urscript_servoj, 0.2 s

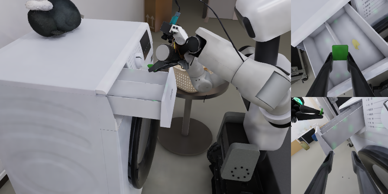R joints -47 -10 4 -21 71 -11 67, 323 -41 807, 50 87 3, 76 -42 -49, 29. L joints -146 48 -116 8 -110 -3 57, 358 146 874, 74 -24 -63, -55 -76 -35, 22. Camera 324 762 1190, 8 -83 -56, -100 -10 0
servoj([-0.8170, -0.1660, 0.0699, -0.3657, 1.2312, -0.1930, 1.1695]) # right
rq_move(75) # right
servoj([-2.5489, 0.8389, -2.0310, 0.1379, -1.9122, -0.0593, 0.9877]) # left
rq_move(120) # left

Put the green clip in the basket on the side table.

servoj([-0.9019, -0.1496, 0.0814, -0.3017, 1.2571, -0.2325, 1.2046]) # right
rq_move(80) # right
servoj([-2.5561, 0.8533, -2.0247, 0.1121, -1.8851, -0.0961, 0.9599]) # left
rq_move(157) # left
